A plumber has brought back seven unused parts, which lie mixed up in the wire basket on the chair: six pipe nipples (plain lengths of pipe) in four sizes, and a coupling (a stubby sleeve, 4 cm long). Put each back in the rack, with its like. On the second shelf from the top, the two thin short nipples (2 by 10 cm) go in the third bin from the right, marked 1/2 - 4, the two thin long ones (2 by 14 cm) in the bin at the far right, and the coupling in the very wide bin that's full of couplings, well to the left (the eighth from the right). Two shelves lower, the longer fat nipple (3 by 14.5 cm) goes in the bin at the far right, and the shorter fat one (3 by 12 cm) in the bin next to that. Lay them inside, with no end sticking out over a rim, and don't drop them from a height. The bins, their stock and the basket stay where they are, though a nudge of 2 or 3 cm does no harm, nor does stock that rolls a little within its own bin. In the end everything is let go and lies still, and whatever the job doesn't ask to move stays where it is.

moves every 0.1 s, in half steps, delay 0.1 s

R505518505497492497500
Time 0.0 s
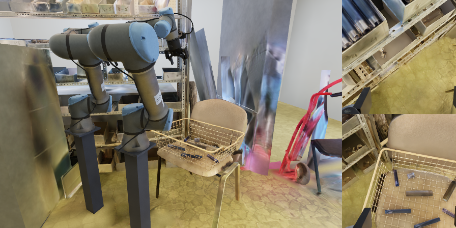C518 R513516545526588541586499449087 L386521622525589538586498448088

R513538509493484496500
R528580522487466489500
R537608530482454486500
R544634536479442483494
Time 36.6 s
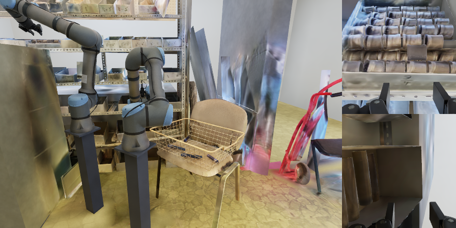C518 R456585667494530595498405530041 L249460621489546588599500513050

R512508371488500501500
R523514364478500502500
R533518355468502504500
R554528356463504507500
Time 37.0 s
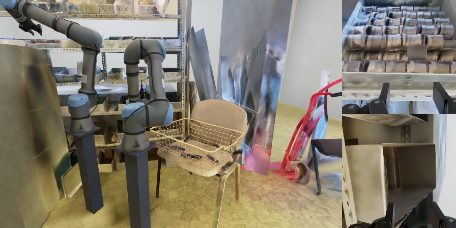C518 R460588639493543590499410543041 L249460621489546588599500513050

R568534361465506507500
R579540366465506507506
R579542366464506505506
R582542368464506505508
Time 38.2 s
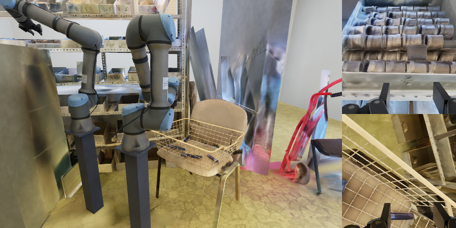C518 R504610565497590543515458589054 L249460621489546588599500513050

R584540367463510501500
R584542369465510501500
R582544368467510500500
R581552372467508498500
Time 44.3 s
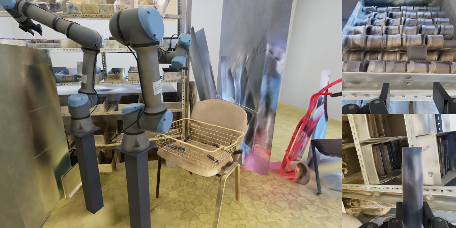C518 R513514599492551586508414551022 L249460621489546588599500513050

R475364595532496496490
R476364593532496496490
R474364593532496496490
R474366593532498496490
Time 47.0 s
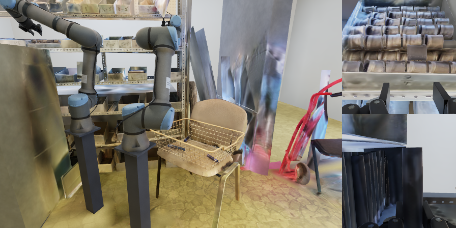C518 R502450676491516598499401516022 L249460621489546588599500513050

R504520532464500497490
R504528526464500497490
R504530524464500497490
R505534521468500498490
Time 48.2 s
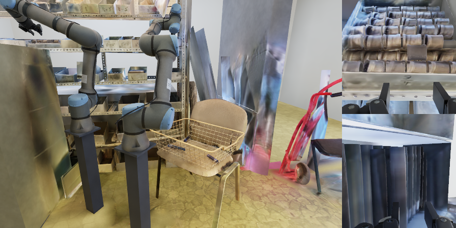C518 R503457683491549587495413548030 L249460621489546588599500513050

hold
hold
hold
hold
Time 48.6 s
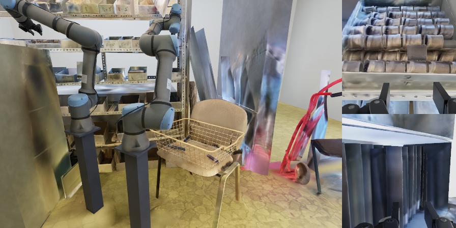C518 R503457683491549587495413549030 L249460621489546588599500513050

hold
R499490496511502501500
R496478491519502503500
R494468483532500504500
R492460477536498503500
R494468468540500504500
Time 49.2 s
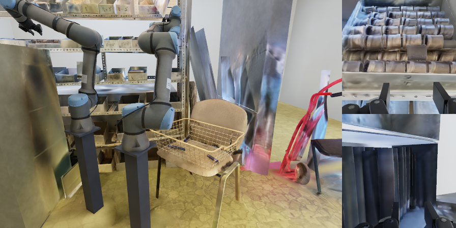C518 R502453681490534594497406533030 L249460621489546588599500513050

R493472465540500504500
R494486444545500505500
R494494427549500504500
R498518402538500505500
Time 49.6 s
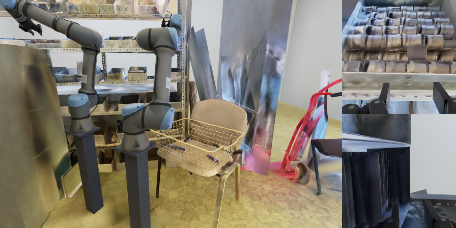C518 R501450674490510599499401510030 L249460621489546588599500513050

R498530387525500502500
R503538375500500502500
R505532373488500501500
R506546370470500505500
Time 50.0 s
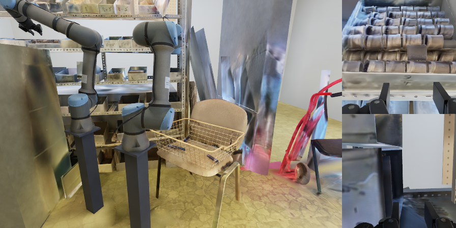C518 R502457651490500599501400500030 L249460621489546588599500513050

R507566372465502507500
R506600387459502510506
R506620402461504510506
R505638416462504512508
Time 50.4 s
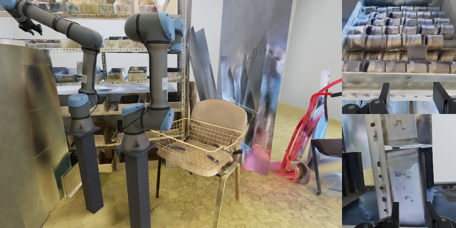C518 R503474630490524597507403524035 L249460621489546588599500513050

R504638420463504509500
R505642424463506509500
R505642424465506509500
R505642424465508509505
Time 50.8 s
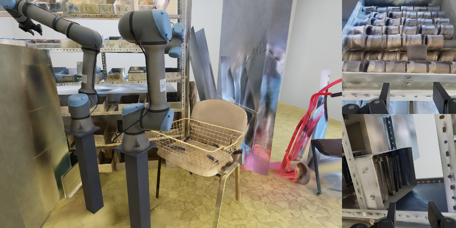C518 R504496618491543590513411543038 L249460621489546588599500513050

R508642426463508509505
R506640426463508507507
R505642424463508507500
R505642422465510507500
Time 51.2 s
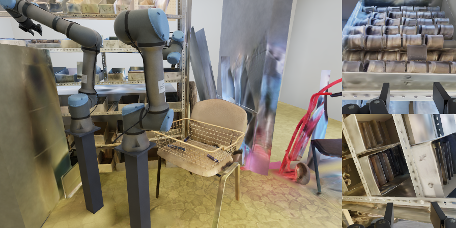C518 R505526603493564576521426564045 L249460621489546588599500513050

R505642424465510507500
R505640424464512505500
R505642424462510506500
R505642424464512503507
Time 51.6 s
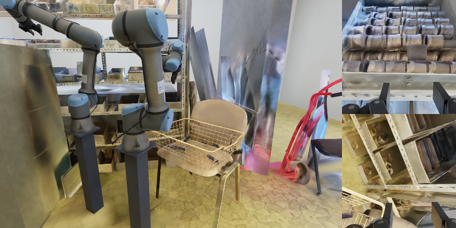C518 R506552589495580560528444578045 L249460621489546588599500513050

R505642424464512505507
R505644424464514503509
R505642424464512503500
R505644424463512501500
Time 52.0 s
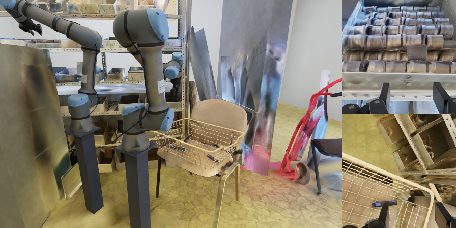C518 R507578575497592540536464586054 L249460621489546588599500513050

R504642425463512501500
R504644427465514501500
R504644427465514499500
R505644433468514498506
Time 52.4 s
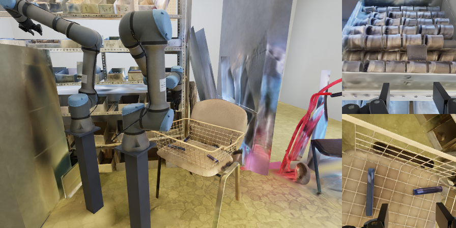C518 R508605561499598519544484588054 L249460621489546588599500513050

R504646435468512498506
R503644448475510498507
R501640456479508499500
R502608477489504499500
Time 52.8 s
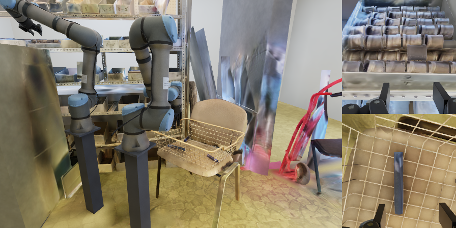C518 R509628552500600503549497587060 L249460621489546588599500513050

R501578487
R500536498
R500514498
hold
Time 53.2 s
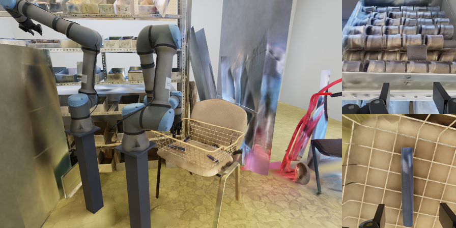C518 R509641550501600499550500586061 L249460621489546588599500513050

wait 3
R500518500
R500536500
R500570498500500500487
R500588498500500500487
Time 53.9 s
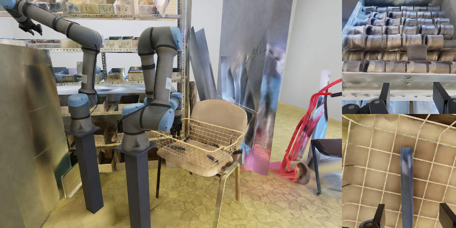C518 R509645550501600500550500586061 L249460621489546588599500513050

R499588496498500500485
R500570498
R502550500
R501544498
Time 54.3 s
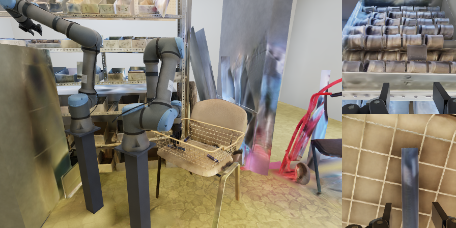C518 R509659550501600499550500586045 L249460621489546588599500513050

R500524498500500500460
R500510498500500500460
R500500500500500500460
R500500500500500500471
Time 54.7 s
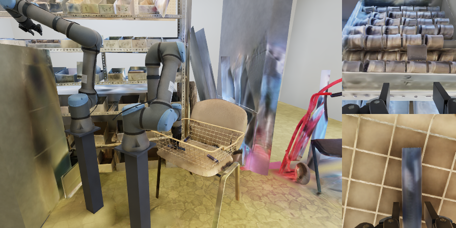C518 R510663550501600499550500586021 L249460621489546588599500513050

R500500500500500500478
R500500500500500500478
R500478500500500500478
R500458500
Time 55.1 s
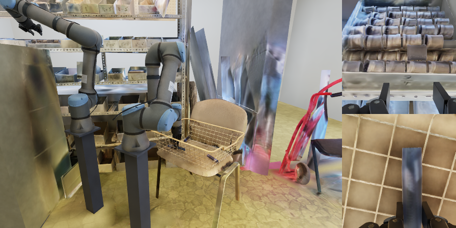C518 R509663550501600499550500586021 L249460621489546588599500513050

R500408500504498501490
R500376500508498500490
R499346513519494501490
R496344526527490501490
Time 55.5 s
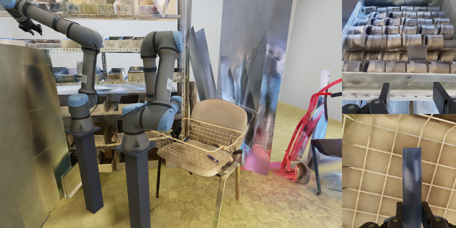C518 R509646550500600502549498587021 L249460621489546588599500513050

R495346547533486502490
R494348557533486502490
R495352567533486502490
R495352569533488500490
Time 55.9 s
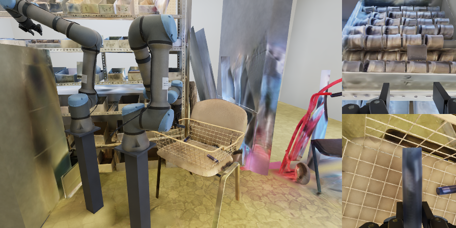C518 R509618558498598522542481589021 L249460621489546588599500513050

R496352573535488499490
R494352574534488497490
R494352574534488497490
R494352574532488498490
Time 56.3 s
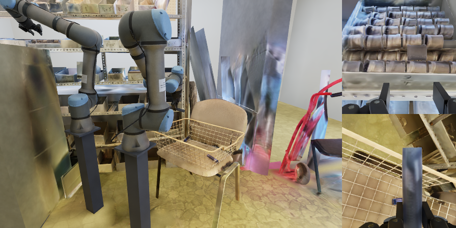C518 R508587573497589545534459584021 L249460621489546588599500513050

R495352576534488497490
R494354574534488495490
R494352574534490495490
R492350574534490495490
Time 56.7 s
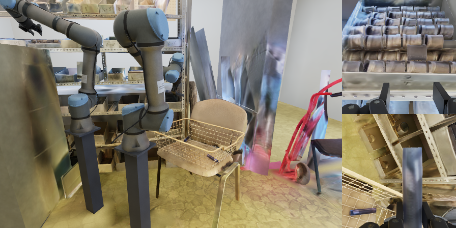C518 R507564585495580560528443577021 L249460621489546588599500513050

R492350574536490495490
R492350574535490493490
R494350574535490493490
R492350574533492494490
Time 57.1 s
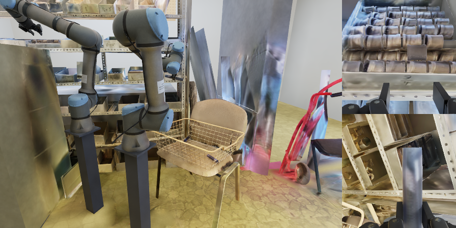C518 R506537598493565576522427564021 L249460621489546588599500513050

R494352574533492494490
R492352574533492492490
R494352574535492491490
R492354572535494491490
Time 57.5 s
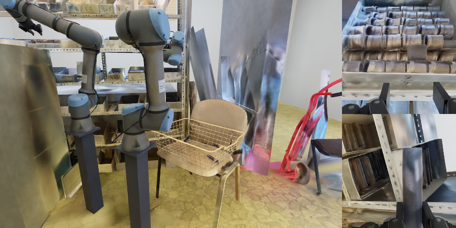C518 R505509612492547588515414548021 L249460621489546588599500513050

R492354574535496491490
R492352574535496491490
R494354580535496491490
R492356583537496491490
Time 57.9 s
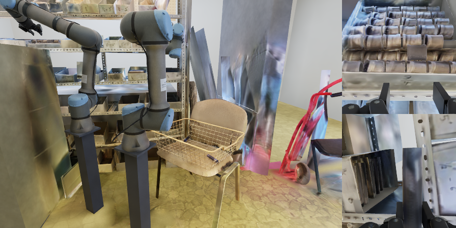C518 R503482625491527596508404528021 L249460621489546588599500513050

R491376595537496491490
R491392603536498489490
R495438592527498491490
R494470574517500494490
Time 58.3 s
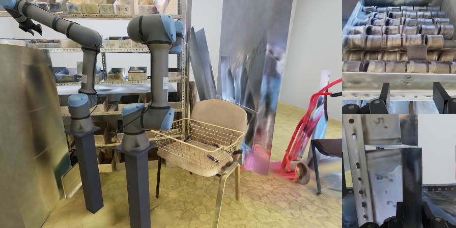C518 R502460642490506599502400506021 L249460621489546588599500513050

R497498538508500498490
R498498517
hold
hold
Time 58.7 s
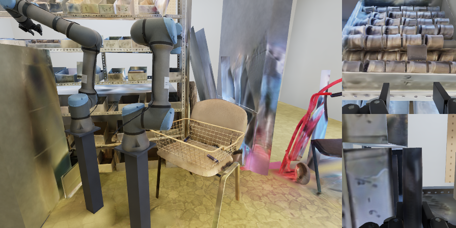C518 R502458649490500600500400500021 L249460621489546588599500513050

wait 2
R499494519504500501490
R495486538509500502490
R494476559509500502490
R494474566506500500490
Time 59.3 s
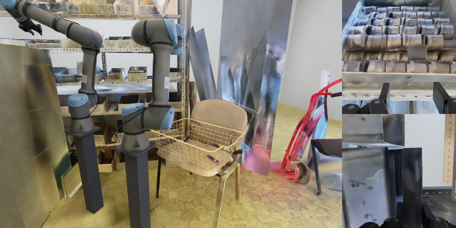C518 R502456655490496599501400496021 L249460621489546588599500513050

R496472571500500500490
R496474573494500500490
R498478573481500499490
R501482570474500496490
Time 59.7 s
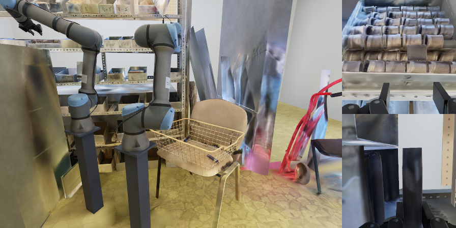C518 R501452666491498600501400498021 L249460621489546588599500513050

R502494557468500496490
R502500549466498496490
R501512537464498497490
R502516532464500497490
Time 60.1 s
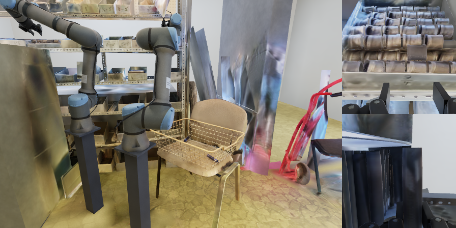C518 R502451678490521597498402521021 L249460621489546588599500513050

R502526524464500497490
R502530524464500495490
R503532520468500496490
R503532518472500497490
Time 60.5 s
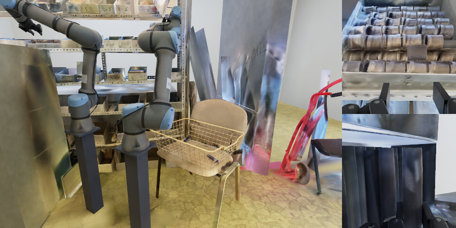C518 R503456682491543590496410543021 L249460621489546588599500513050

R501518512485500500514
R498506507494498500509
R496496501500500500509
R498494499
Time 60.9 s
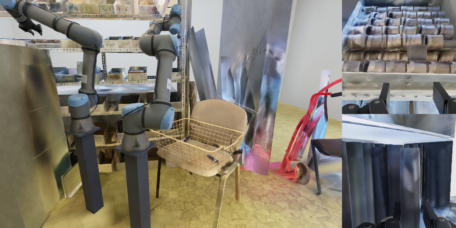C518 R503458683491549587495413548031 L249460621489546588599500513050

hold
hold
hold
hold
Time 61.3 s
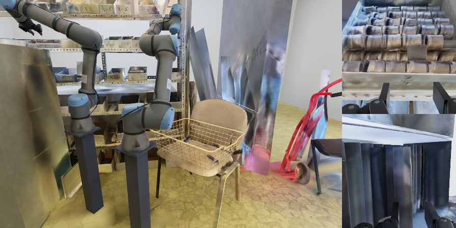C518 R503457683492549587496413548030 L249460621489546588599500513050

R495488495508500500500
R494476491519500501500
R492466484532500502500
R494466477538498505500
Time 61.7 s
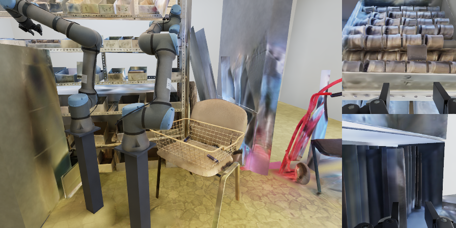C518 R503455682491542590496409542030 L249460621489546588599500513050

R496470470540500504500
R497476466540500504500
R494488446545500505500
R494498427549500504500
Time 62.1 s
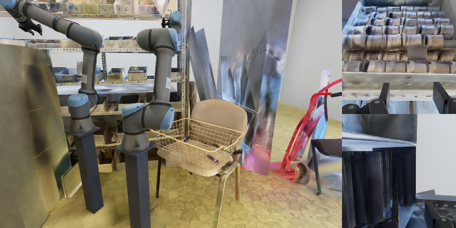C518 R501450676490514599499401514030 L249460621489546588599500513050

R499518399538500505500
R500532388523500502500
R506540377500500502500
R507534372486500502500
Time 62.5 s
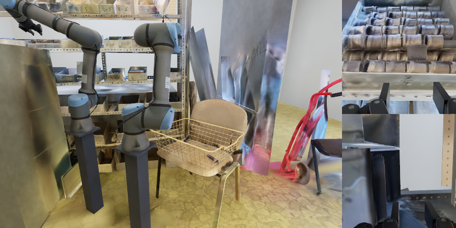C518 R501455657490496599501400497030 L249460621489546588599500513050

R518544367471502509500
R526558366467502517500
R537586377464504522504
R544602388466504521505
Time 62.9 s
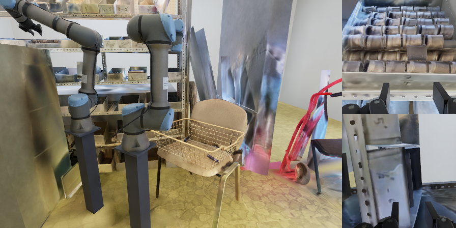C518 R505465633490515598509402516030 L249460621489546588599500513050

R549620401466506521506
R549620403466508521500
R548624405466508519500
R548622405466508519500
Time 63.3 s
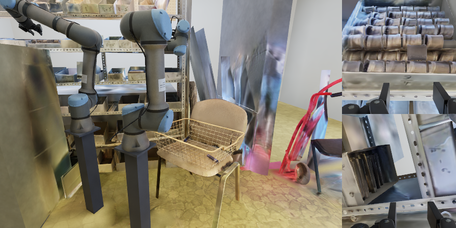C518 R512485617491533594521408534036 L249460621489546588599500513050

R549624407467510517500
R549622407467512517500
R548624405467512517506
R548622405467512517506
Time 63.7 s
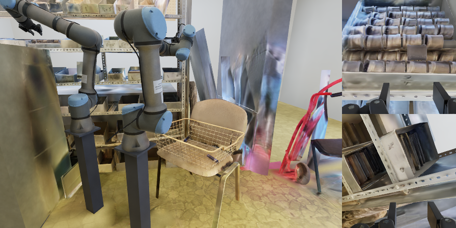C518 R521508600492551586534421551036 L249460621489546588599500513050

R548622405467514515508
R548624405467516515500
R550624405467516515505
R550624405467518515500
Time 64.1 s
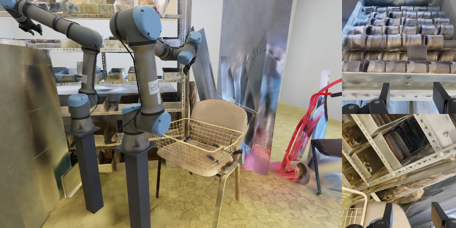C518 R531533581493569572548439563045 L249460621489546588599500513050

R550624405466518513500
R548624405468518510500
R548624405468518510500
R548626405468520510500
